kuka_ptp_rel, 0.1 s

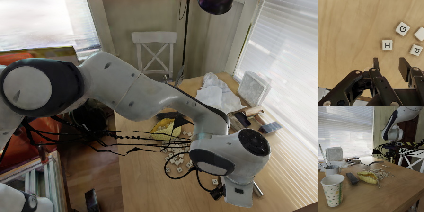R joints 14 56 -48 -91 47 127 40, 634 -289 58, 2 -3 -100, 100 3 2, 37. Camera 356 -335 705, 35 62 -71, 86 -51 -3

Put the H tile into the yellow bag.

PTP_REL {A1 -0.06, A2 -0.13, A3 0.06, A4 -0.06, A5 0.03, A6 0.03, A7 -0.05}
GRIP(36.8)
